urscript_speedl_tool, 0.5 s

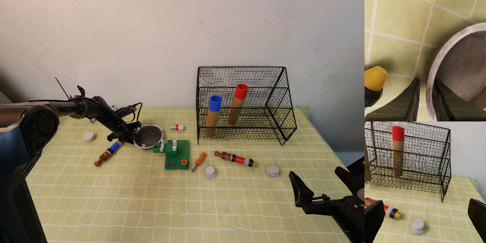R 317 367 162, 1 22 97, 99 -15 3, 100. L -218 530 398, 33 94 8, 91 -34 24, 15. Camera 548, -2 73 69, 100 2 0

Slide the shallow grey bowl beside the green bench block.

speedl(in_tool([0.000, 0.000, 0.000, 0.00, 0.00, 0.00]), a=5) # right
rq_move(0) # right
speedl(in_tool([-0.010, 0.003, -0.005, 0.00, -0.01, 0.03]), a=5) # left
rq_move(255) # left
